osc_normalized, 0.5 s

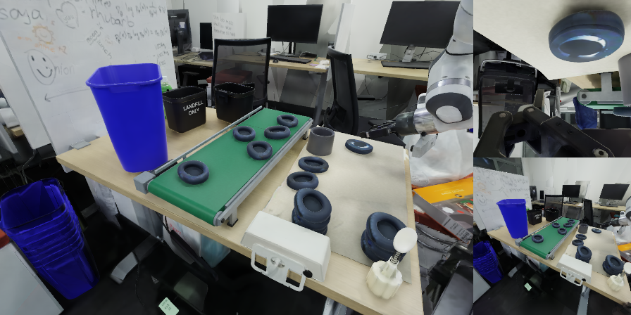R 601 -356 83, 84 8 -54, -10 99 -1, 89. Camera 180 481 465, 72 -45 -53, -53 -85 0

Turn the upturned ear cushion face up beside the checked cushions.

[-0.111, -0.007, -0.002, -0.011, 0.079, -0.002, -1.00]
